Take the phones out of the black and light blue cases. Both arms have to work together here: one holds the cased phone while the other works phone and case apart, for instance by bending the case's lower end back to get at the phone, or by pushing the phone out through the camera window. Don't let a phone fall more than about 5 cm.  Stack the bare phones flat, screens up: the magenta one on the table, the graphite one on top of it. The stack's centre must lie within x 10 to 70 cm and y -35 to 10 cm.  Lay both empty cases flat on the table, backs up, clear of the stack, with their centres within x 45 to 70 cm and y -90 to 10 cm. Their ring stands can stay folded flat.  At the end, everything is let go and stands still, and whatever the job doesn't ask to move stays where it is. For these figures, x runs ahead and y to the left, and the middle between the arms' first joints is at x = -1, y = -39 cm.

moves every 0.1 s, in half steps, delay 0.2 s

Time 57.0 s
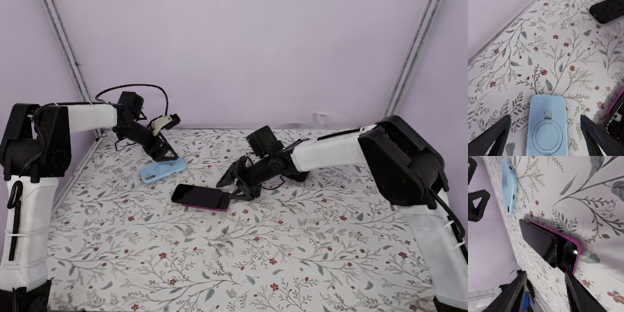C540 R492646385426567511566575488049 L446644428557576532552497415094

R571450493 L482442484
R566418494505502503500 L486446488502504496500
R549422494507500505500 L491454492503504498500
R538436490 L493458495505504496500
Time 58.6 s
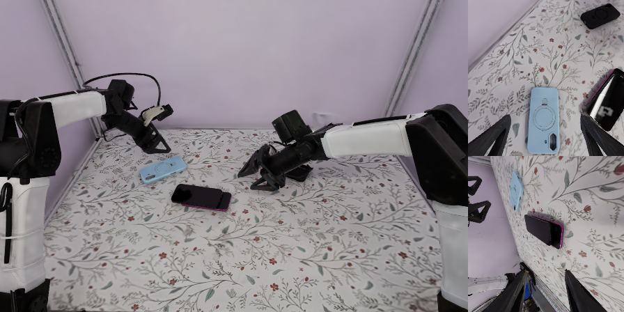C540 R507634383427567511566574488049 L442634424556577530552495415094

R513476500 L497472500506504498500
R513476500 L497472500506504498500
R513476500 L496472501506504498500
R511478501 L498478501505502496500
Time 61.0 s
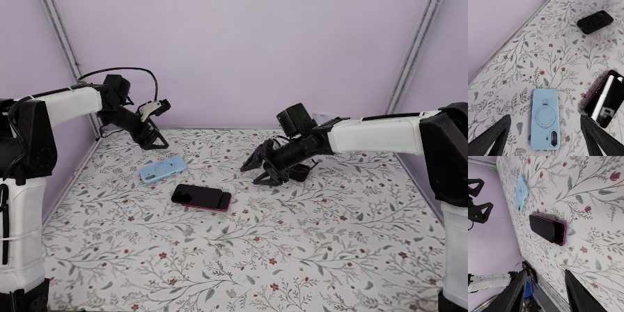C540 R509629383426566513565575488049 L441629424558575531550497414094

R500506500 L512514444496532518460
R500506500 L511518430494542525474
L513520423494550528480
L514522420496554531492
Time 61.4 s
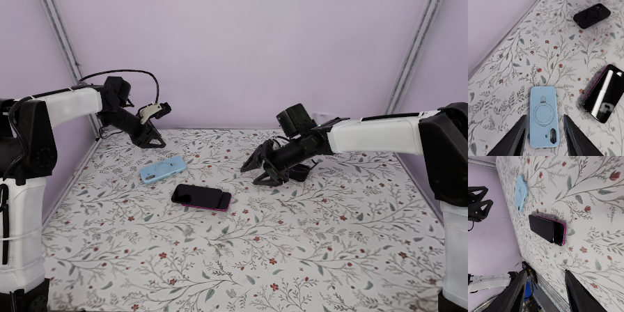C540 R509629383426566512565575488049 L441631422558577527545498411044

L510524426498554532500
L506534429498554532500
L502540432496554534500
L501548433494556535500
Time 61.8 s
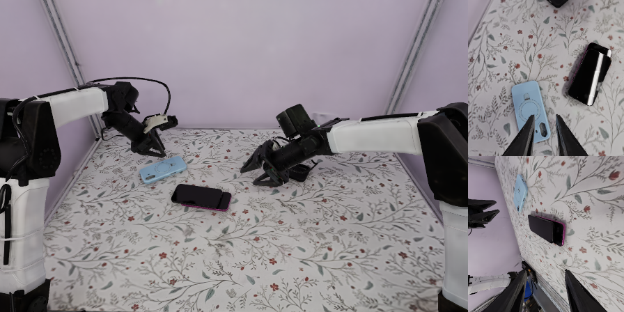C540 R509630383426567512566575488049 L444634412553584512523500403030

L501558436493556533500
L500562439492556535500
L500564444494544528500
L498562453496532521500
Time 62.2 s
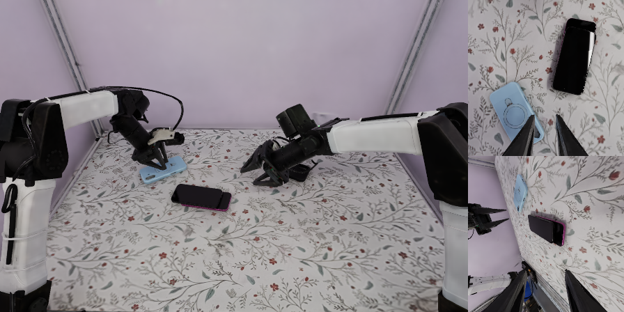C540 R509630383426567512566575488049 L445640404544590500499500400030

L496558460497520515500
L495548468499514511500
L499534483502510509500
L503526490503508508500
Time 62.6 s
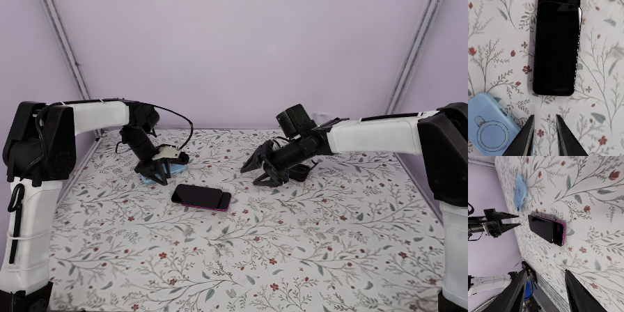C540 R509630383426567512566575488049 L446649398536593491485496401030

L502520493502506506500
L501520492502504506500
L500520490499504506500
L500522487498504507500
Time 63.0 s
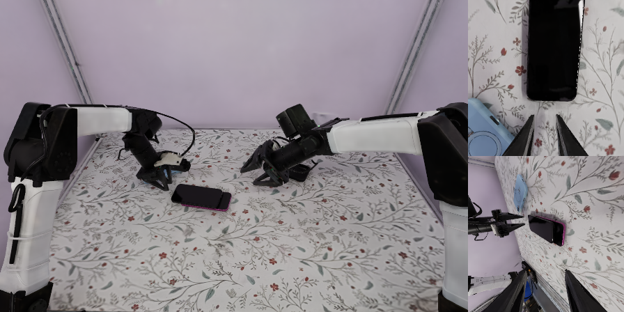C540 R509630383426567512566575488049 L446654397535593492483498401030

L503520488498504507500
L502520486498504507500
L498518484495504507500
L496514485495502507500
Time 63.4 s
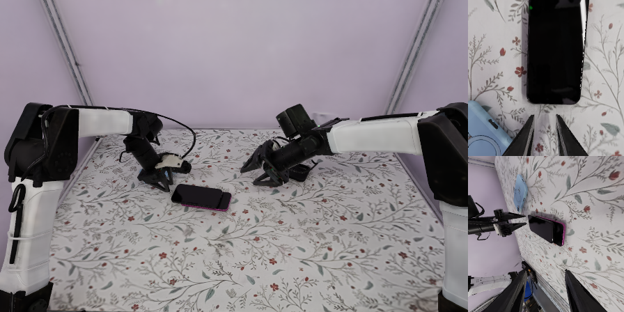C540 R509630383426567512566575488049 L447656397535593493483499401030

L496510488495502507500
L494510487495502507500
L494510487495502507500
L494510487495502507500
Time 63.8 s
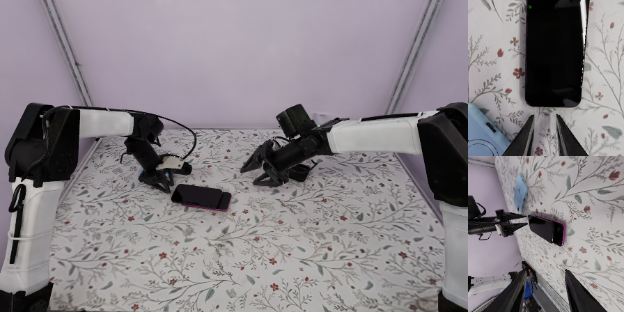C540 R509630383426567512565575488049 L447656397535593493482499402030

L497510487494502505500
L497508490
L498504491
L498498497
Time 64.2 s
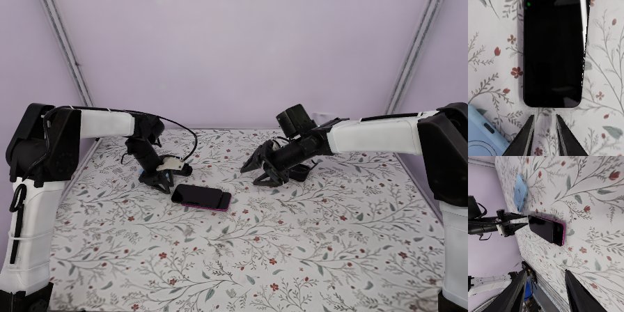C540 R509630383426567512565575488049 L447657396533594492482499402030

L500494500
L500494503
L501494504
L501494504
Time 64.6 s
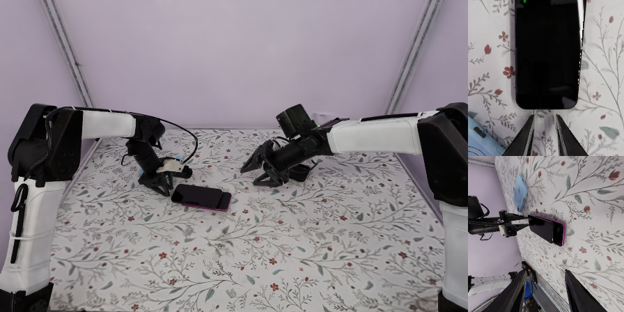C540 R509630383426567512565575488049 L446658395532594490482496402030

L501494504
L501494504
L501496504
L501496504
L501496504
L501496504
L501496504
L501496504
L501496504
L501496504
L514496502
L526496497
L535496496
L541498493503500500500
L535498496
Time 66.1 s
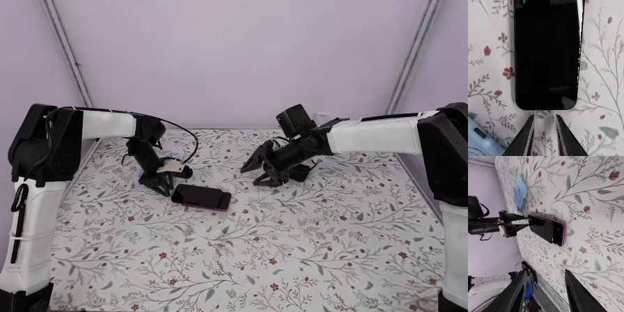C540 R509630383426567512565575488049 L447658395532594490481496402030

L529498498
L523498500503494500500
L522498498503494500500
L519498498
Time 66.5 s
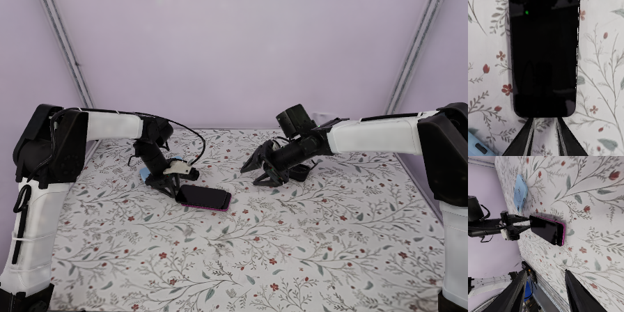C540 R509630383426567512565575488049 L452658393532594490479497402030

L520498497
L519498495
L515498496
L510498497
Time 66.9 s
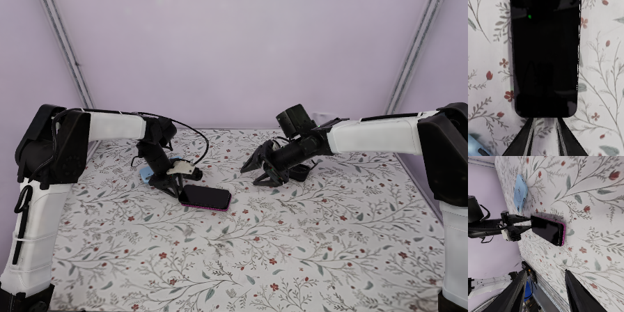C540 R509630383426567512565575488049 L455658393532594491480498402030

L506498498
L504498499
L504498499
L504498499
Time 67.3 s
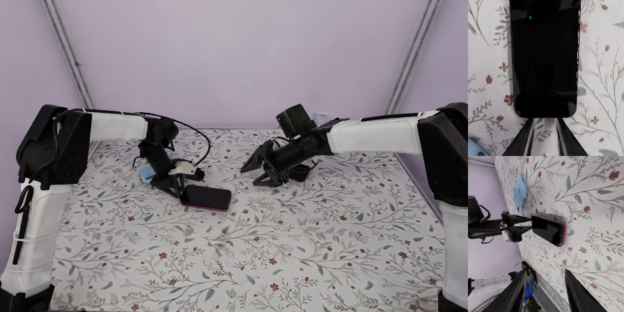C540 R509630383426567512565575488049 L456658393532594491480498402030

L504498499
hold
hold
hold
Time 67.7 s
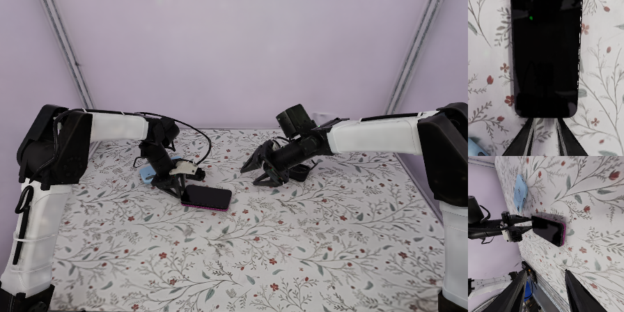C540 R509630383426567512565575488049 L456658393532594491481498402030

hold
hold
L498498497
L499496498
L499496498
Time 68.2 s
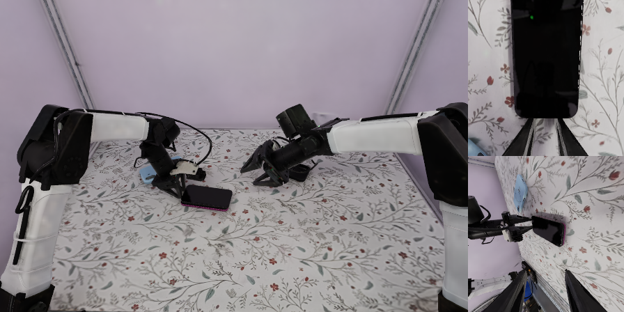C540 R509630383426567512565575488049 L456658393532594492482498402030

hold
hold
hold
hold
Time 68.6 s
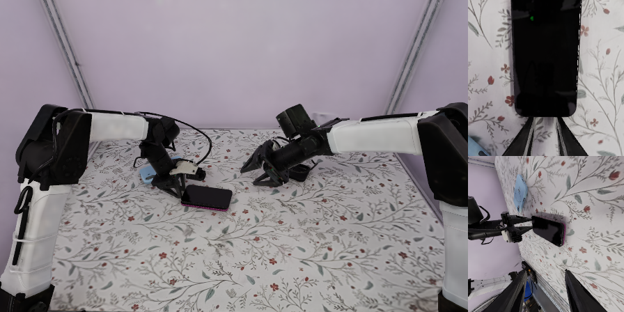C540 R509630383426567512566575488049 L456658393532594492482498402030

hold
L487490503500500500540
L474480505500500500540
L458452508498500494540
L446426512496502488526
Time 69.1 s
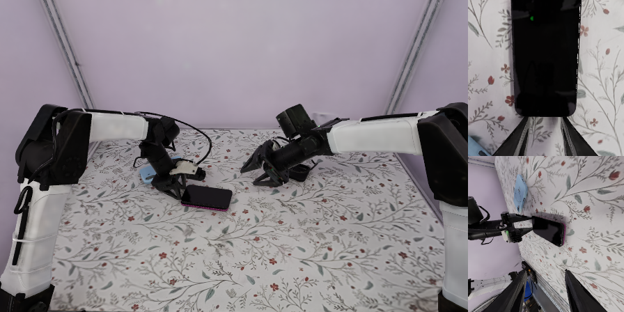C540 R509630383426567512566575488049 L456657393532594492481498402056

L441402513495500481520
L453384514495502474508
L473378501492504471500
L491376492489506470500
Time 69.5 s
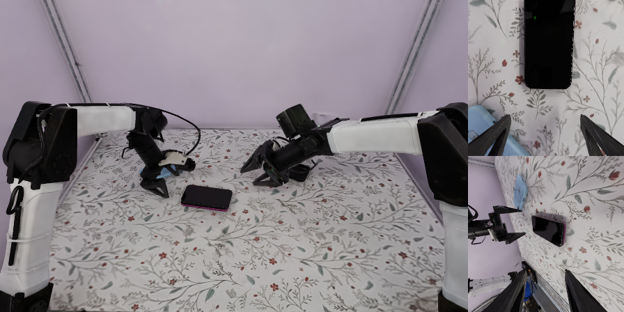C540 R509630383426567512566575488049 L449649395535593493483499401094

L500414484489506476500
L502448480489506483500
L501480479489504489500
L500492487491502492500
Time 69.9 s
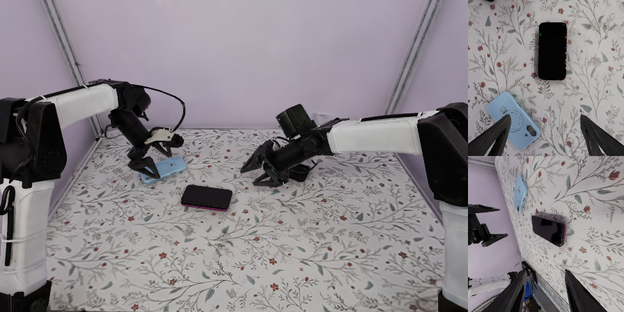C540 R509630383426567512566575488049 L446634398544590493482501402094

L501492494494502492500
L502492499497500492500
L500494500497500492500
L500498503
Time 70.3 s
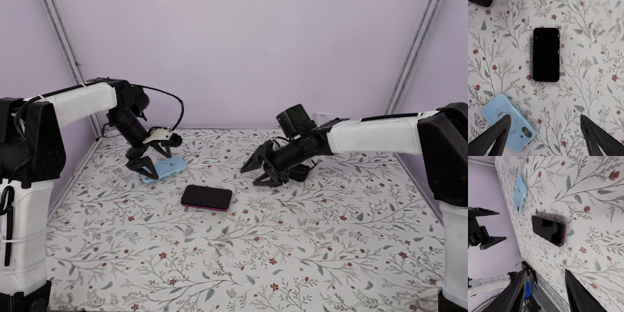C540 R509630383426567512566575488049 L446632395546588489481497402094

hold
L500504503
L501508502
L500510500
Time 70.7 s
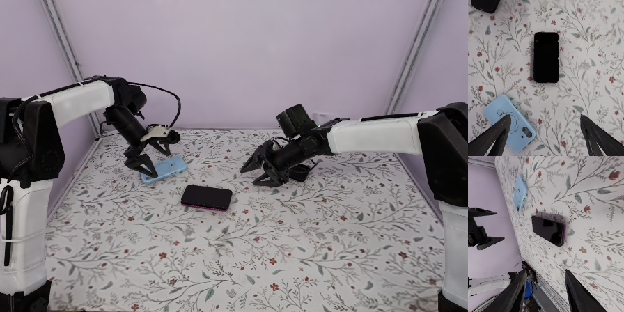C540 R509630383426567512566575488049 L446630395549587489481498402094

L500510500
L500510500
L500510500
L500508500
L500506500
hold
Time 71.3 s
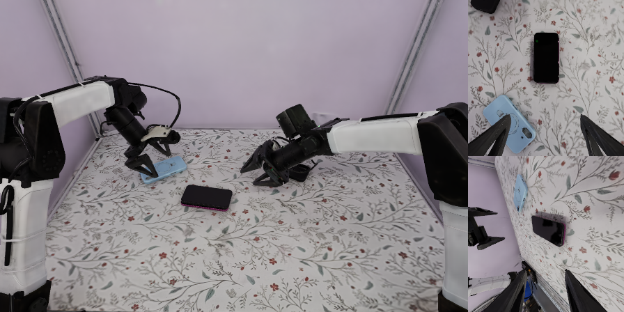C540 R509630383426567512566575488049 L446631395549586488481497402094

hold
hold
hold
hold
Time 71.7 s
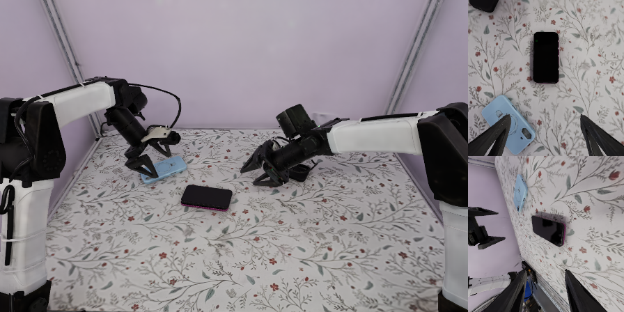C540 R509630383426567512566575488049 L446631395549586488481497402094

hold
hold
hold
hold
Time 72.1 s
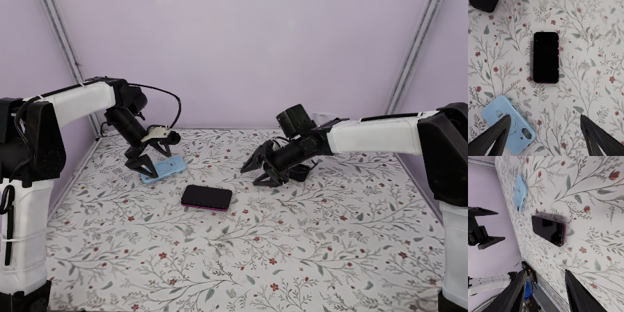C540 R509630383426567512566575488049 L446631395549586488481497402094

hold
hold
hold
hold
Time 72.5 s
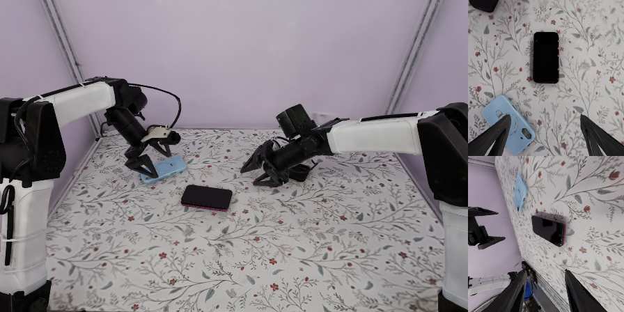C540 R509630383426567512566575488049 L446631395549586488481497402094

done
